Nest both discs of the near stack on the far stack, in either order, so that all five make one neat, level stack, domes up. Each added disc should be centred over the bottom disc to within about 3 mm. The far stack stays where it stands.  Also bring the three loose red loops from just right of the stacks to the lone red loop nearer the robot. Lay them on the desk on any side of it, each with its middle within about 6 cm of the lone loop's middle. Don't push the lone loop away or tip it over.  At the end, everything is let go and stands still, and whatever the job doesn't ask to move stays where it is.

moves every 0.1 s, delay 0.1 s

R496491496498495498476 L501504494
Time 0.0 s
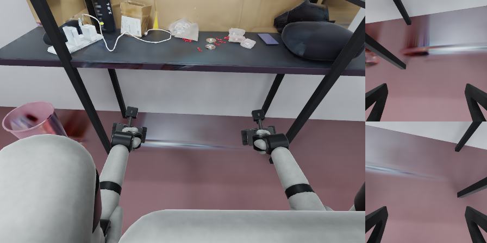C546 R583656384511567573598481502089e576602266 L444654385485565575598522500089e456603267

R492482493496489495476 L499506488498499500500
R487473490494482493488 L500512479496499500500
R485470486493479491500 L501516474496499499500
R486461485493476489500 L501519469495500499500
R484457484491474488500 L501522466494499499500
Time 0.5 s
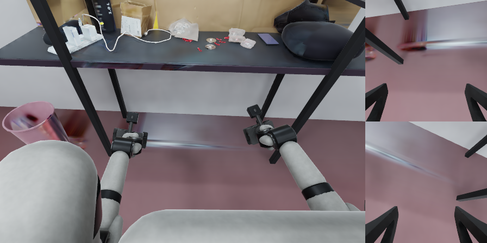C546 R577645378499573568592474529065e588597264 L446658378487567573598520500089e457605262

R484455484491474488500 L501521466494499500500e508509475
R484454484492474488500 L502520466494499499500e510509475
R484455483491473488500 L502521466494499499500
R485456483491473488500 L501520466495499499500
R487452485492474487500 L501519466495499500500
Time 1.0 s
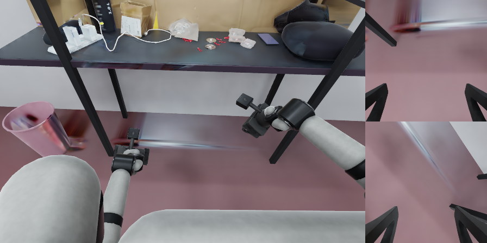C546 R565625368484585550561469573065e608574270 L449668362488574566599516499089e459608250

R487451487493474487500 L500520465494499500500
R485450487493474488500 L500520466494499500500
R485450487493474488500 L500519466495499500500
R483450487493473488500 L500520466494499499500
R483451487493473489500 L500520466494499499500
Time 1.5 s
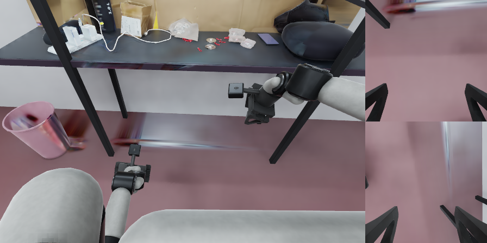C546 R555603359483595526514476596065e613545277 L451677347490579560599514498089e461610240

R484452486493474489500 L500518467495499499500e507501479
R485454486493475488500 L501518467495499499500e508500479
R485459487493477489500e488465508 L501518469495499500500
R484462488493478491500e486467508 L502516472496500500500
R487468490494482493500 L500511478497500500500
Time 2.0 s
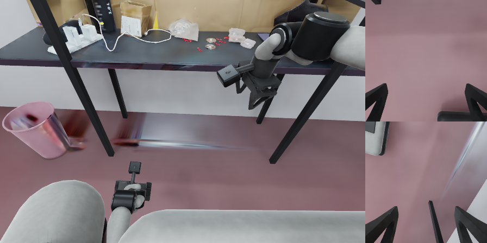C546 R546581351494600507466492594065e610527281 L453687331491585553599511499089e463610231

R489473493496486494500 L500509482
R493487495497492497500 L498504491
R498497499e496491500 L496500497
Re498491498 L495498500
R501498502 L495498500
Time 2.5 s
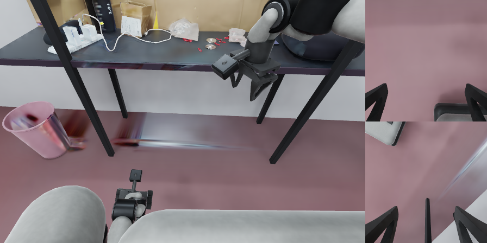C546 R542573348500600500450500587065e606521283 L455690325492586551599510499089e464609227

R501498501 L495499500
L495499500
L497499500
L498499500
hold
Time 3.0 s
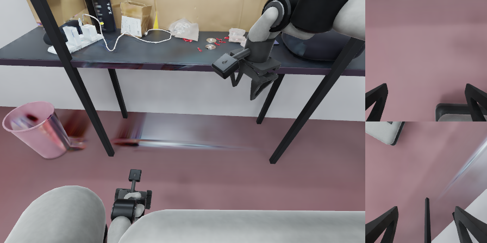C546 R542572348500600500450500587065e606519283 L454690325491586551599511499089e464609227

hold
B505500500
B510501500
B515501500
B518501500
B519502500
B519502500
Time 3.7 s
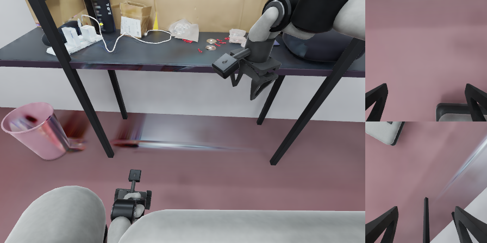C546 R542573348500600500450500587065e605520282 L453691326491586551599511498089e463610227

B519503500
B519502500
B519502500
B519502500
B519502500
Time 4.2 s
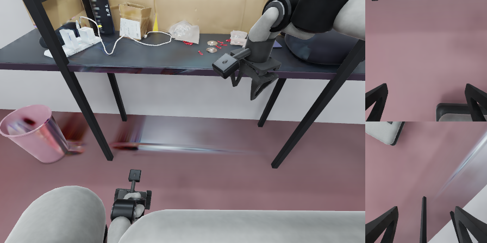C546 R540574349500600500450500586065e604521283 L452692325491586551599511499089e462611227

B519503500
B519503500
B519503500
B519502500
B519502500
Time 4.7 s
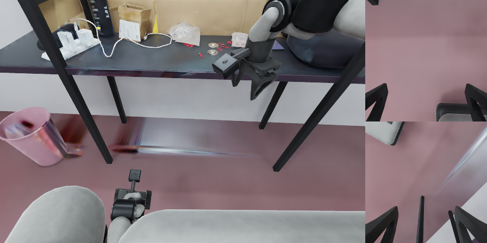C546 R542573349500600500450500587065e606520283 L453690326491586551599511499089e464610227

B519502500
B519502500
B519502500
B519502500
B519503500
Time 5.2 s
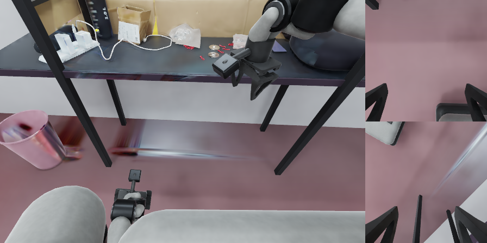C546 R544573349500600500450500587065e608520283 L456690326491586551599511499089e466610227

B519503500
B519503500
B519502500
B519502500
B519502500
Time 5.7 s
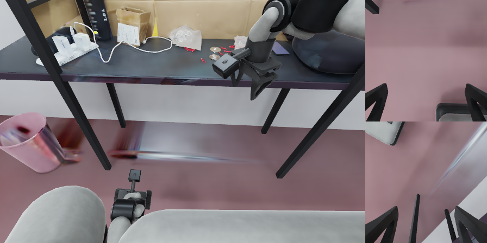C546 R540569348500600500449500586065e605516283 L452686324491586551599511500089e463605226

B519502500
B519502500
B519503500
B519503500
B518503500
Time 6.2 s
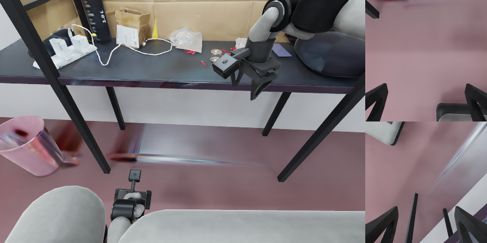C546 R541573347500600500450500586065e605520282 L452691324491586551599511499089e463610226

B518502500
B518502500
B519502500
B519502500
B519502500
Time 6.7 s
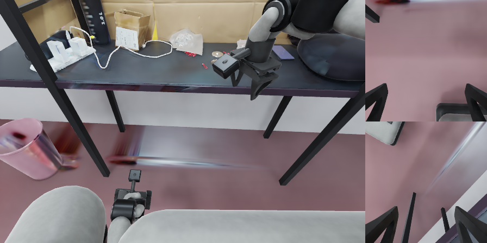C547 R540576348500600500450500587065e604523282 L451693325491586551599511498089e461613227

B519502500
B519503500
B519503500
B519503500
B519502500
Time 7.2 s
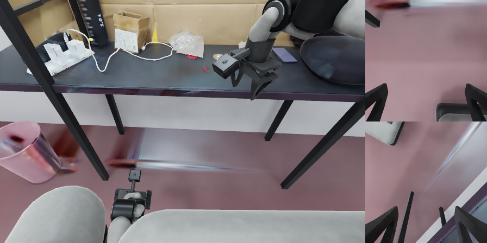C546 R542575348500600500450500586065e606522283 L454692325491586551599511499089e464611227

B519502500
B519502500
B519502500
B519502500
B519502500
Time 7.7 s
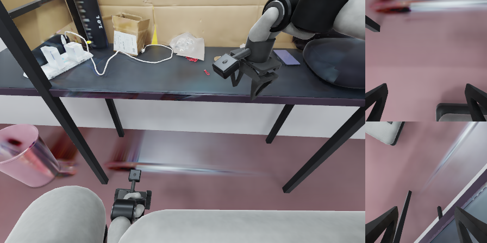C546 R543574350500600500450500587065e606521285 L454691328491586551599511499089e464611229

B519503500
B519503500
B519503500
B519502500
B519502500
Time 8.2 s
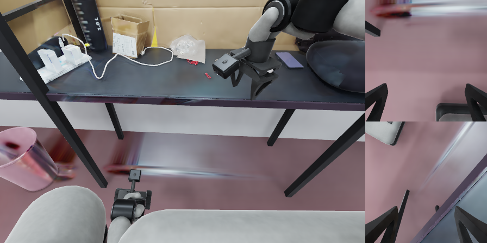C546 R543573349500600500451500587065e606520282 L454691327492586551599511498089e463610228

B519502500
B519502500
B519502500
B519502500
B519503500
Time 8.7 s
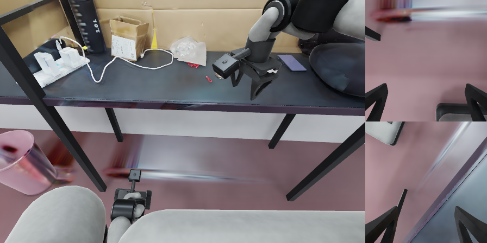C546 R540571346500600500450500587065e603518281 L451689324491586551599511498089e461608225

B519503500
B519503500
B519502500
B519502500
B519502500
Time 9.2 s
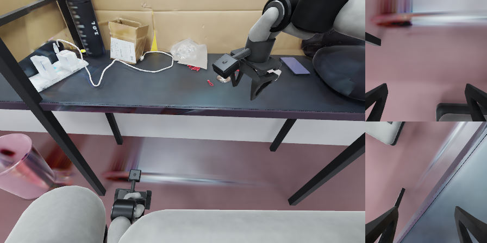C546 R543572348500600500449500586065e608519284 L455690325491586551599511500089e466609226

B519502500
B519502500
B518502500
B518503500
B518503500
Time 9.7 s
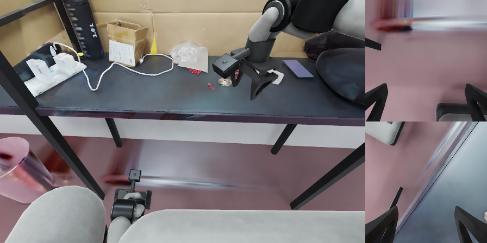C546 R545574352500600500450500587065e608521286 L456691330491586551599511498089e466610231

B519503500
B519502500
B519502500
B519502500
B519502500
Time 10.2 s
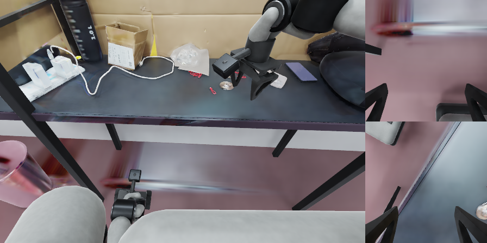C546 R539576346500600500450500587065e603523281 L450694324491586551599511499089e461613225

B519502500
B519503500
B519503500
B519503500
B519502500
